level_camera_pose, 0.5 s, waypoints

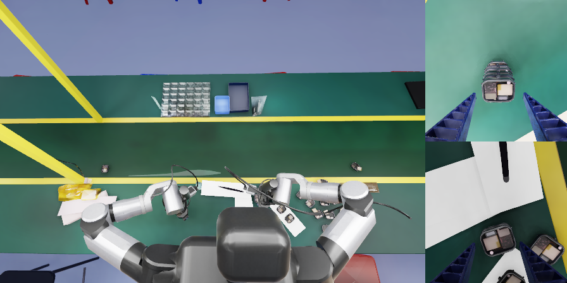R 213 1226 247, -24 97 7, 30 0 95, 60. L -188 1182 180, -1 100 -1, 69 0 -72, 66. Camera 1259, -2 91 42, 100 2 0
R553807312476597507530500595060 L453796295499600499569500428066

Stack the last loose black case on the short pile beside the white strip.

R557801320487599509553500584060 L453787295499600500569500427066
